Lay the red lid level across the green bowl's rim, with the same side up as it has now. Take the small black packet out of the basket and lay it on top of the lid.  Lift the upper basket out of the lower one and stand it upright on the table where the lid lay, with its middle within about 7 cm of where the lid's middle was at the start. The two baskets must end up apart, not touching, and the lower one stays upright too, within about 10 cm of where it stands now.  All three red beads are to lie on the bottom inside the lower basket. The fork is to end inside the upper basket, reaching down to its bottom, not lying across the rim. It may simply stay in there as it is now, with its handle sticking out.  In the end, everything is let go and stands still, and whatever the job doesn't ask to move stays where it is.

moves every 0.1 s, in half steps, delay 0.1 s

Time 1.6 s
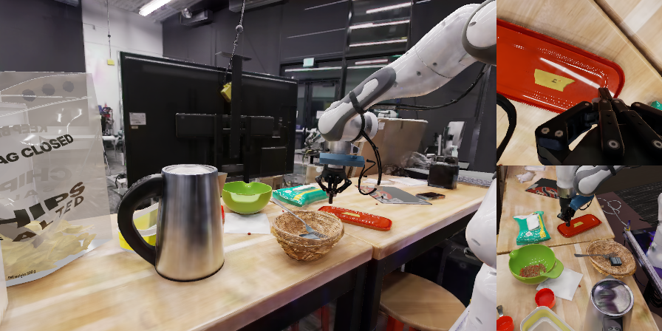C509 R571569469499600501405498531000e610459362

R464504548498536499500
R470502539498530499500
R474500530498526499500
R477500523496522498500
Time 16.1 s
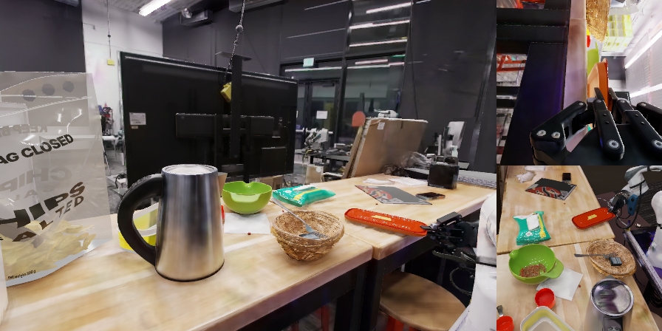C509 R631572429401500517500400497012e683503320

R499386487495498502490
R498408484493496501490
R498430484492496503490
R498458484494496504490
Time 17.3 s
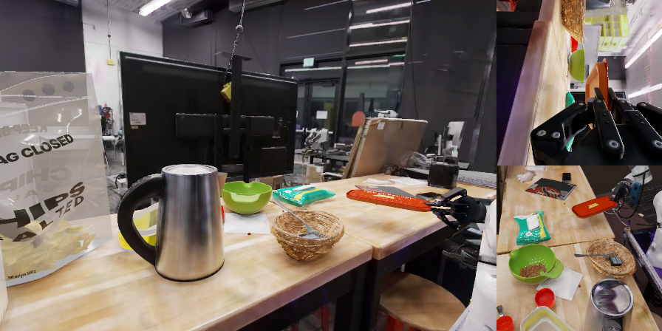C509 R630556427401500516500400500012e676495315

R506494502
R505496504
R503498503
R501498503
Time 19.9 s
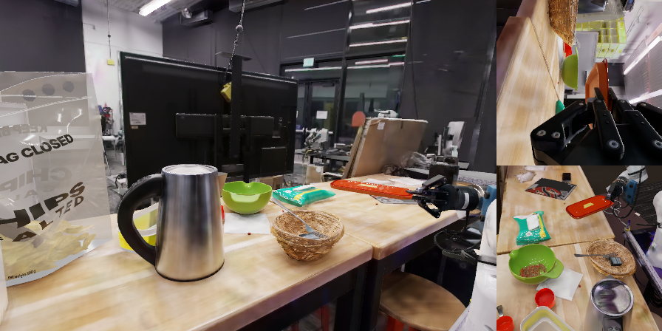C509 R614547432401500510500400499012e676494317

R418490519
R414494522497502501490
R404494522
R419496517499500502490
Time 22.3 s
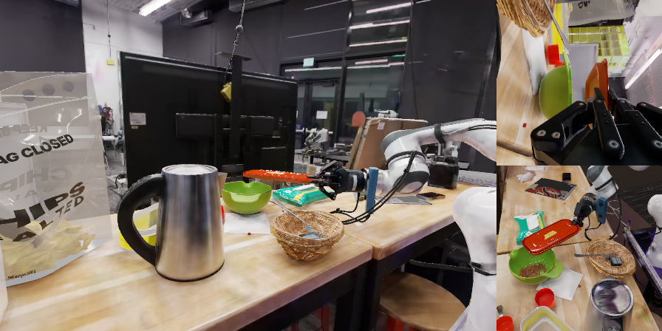C509 R542543448400499498501400502011e681497369

R426516525506500501490
R425516527
R420516529506500501490
R433516524
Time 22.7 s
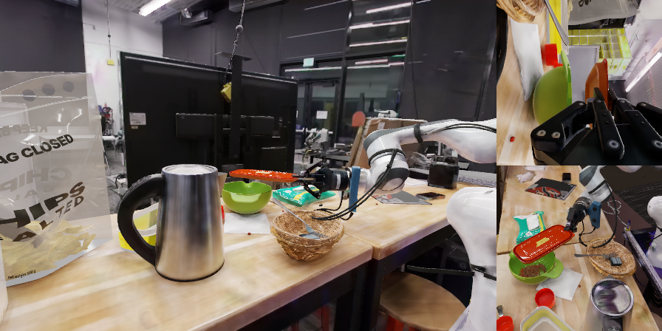C509 R530543450400499495501400502011e676498381

R443528521505502498490
R455536520505504498490
R462540518506506501490
R471534516506506501490
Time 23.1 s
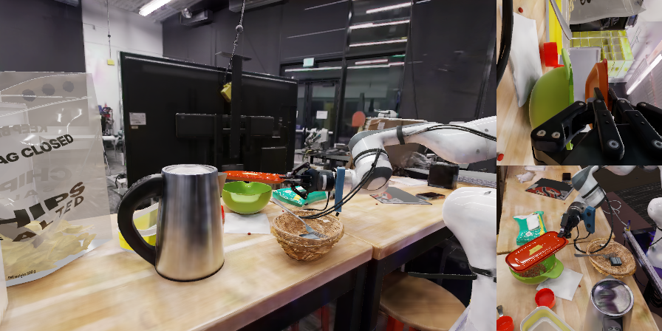C509 R522546452400500494500400503011e672501390

R479534513506506501490
R489532511506504501490
R493532510507504499490
R496530509507504499490
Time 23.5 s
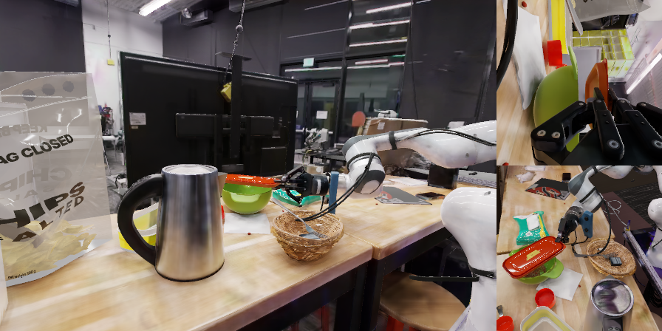C509 R519550453400499494501400504011e671504395

R498524506509504499490
R498524504510504498490
R498526504510504498490
R498528504508504497490
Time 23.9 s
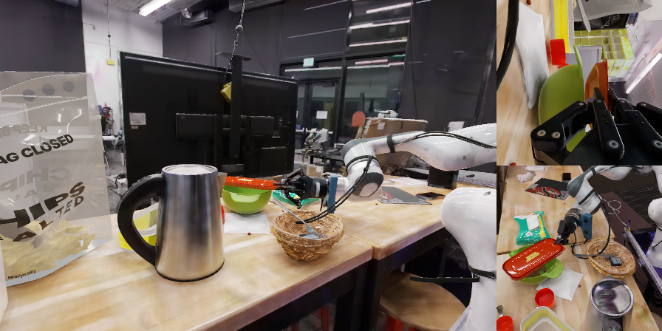C509 R519552454400498494501400504011e670505396

R498524504508504497490
R498520504508504497490
R500516504510504498490
R500514504510504498490
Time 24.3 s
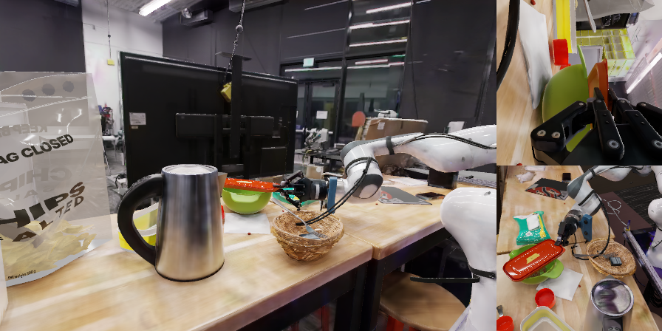C509 R519554454400499494501400503011e670506397

R501510503507504499519
R500506500504502500519
R501504498502502501518
R501504498500502500510
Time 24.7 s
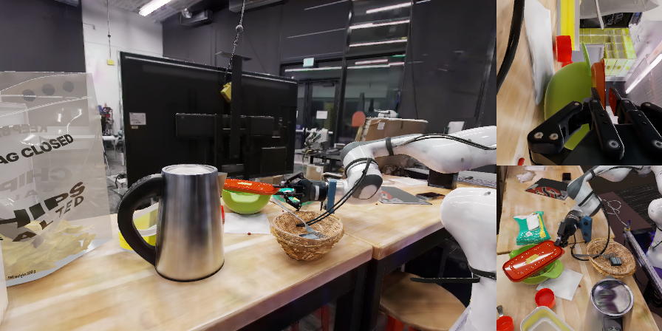C509 R518555454400499496501400500029e670507397

R501502498
R500502496
R501502494
R501502494
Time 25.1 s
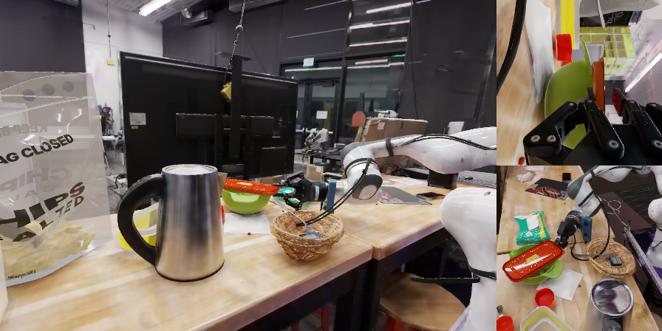C509 R518555455400499497501400500030e670507397

R500500496
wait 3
R514498497
R527498494
R548496485
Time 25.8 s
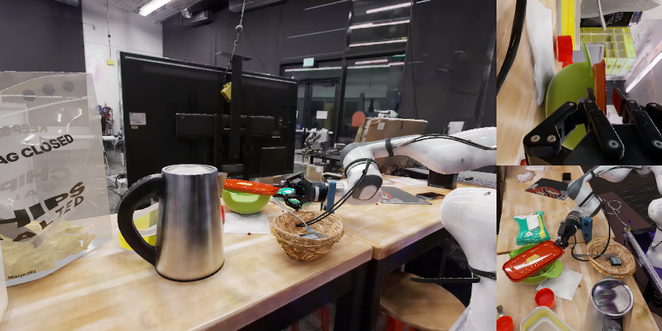C509 R519555454400500497500400500030e671507396

R568494479502500496500
R561486469502504490500
R547480461502508481500
R529474453499514467500
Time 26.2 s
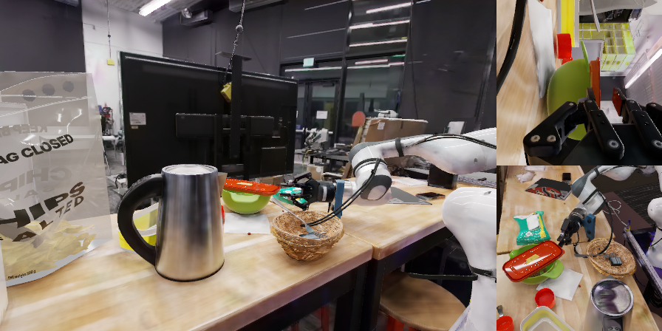C509 R526553453400500501500400499030e675504389

R517476451497520457500
R510480446493524449500
R511486444490526448500
R514494443488528447500
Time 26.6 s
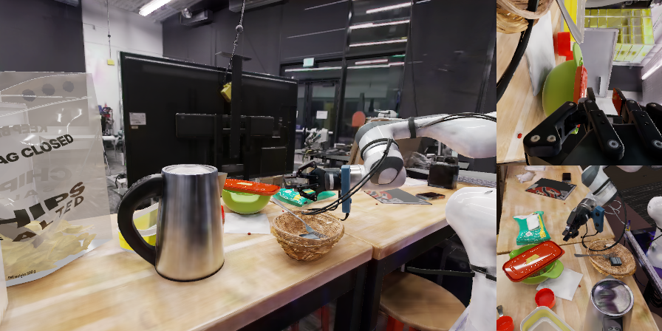C509 R528545446403518513482402500030e675495378

R515502445485530448500
R515512444483532449532
R515520444483534449532
R517534440479534448530
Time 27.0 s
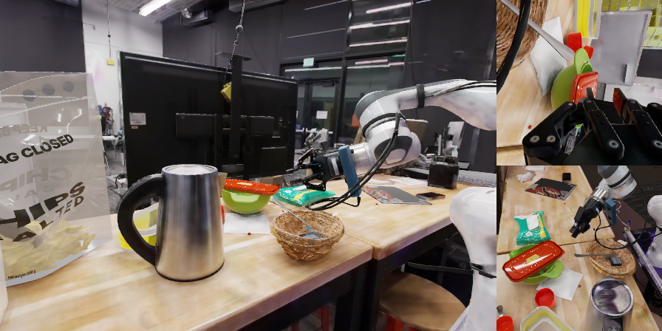C509 R529539437411538526463408509042e668481361

R517548440477534447520
R517564435473536447511e325420258
R517574429466536446500e331462260
R520574422464538448500e346502269
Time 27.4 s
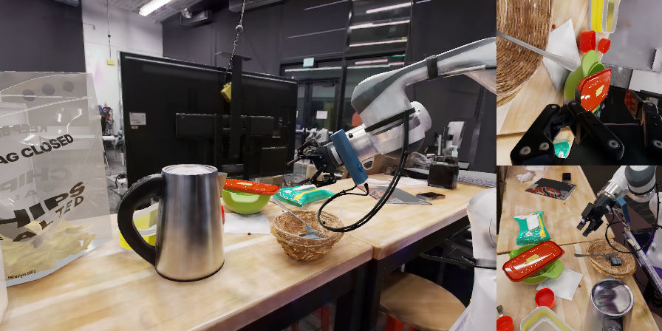C509 R529537429425556536447417519062e651469332

R525570417461540449500e364536283
R532564416460544450500e385558305
R540554417463544454500
R542540422463544458500
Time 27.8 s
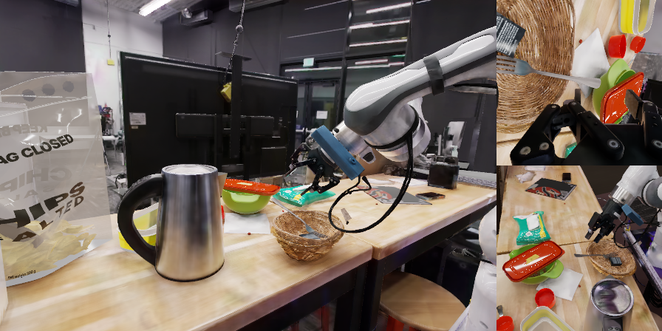C509 R530544417447577536435436540062e634472305

R537528422464542461500
R533522423464542463500
R530520424464542463500
R529522427461542464500
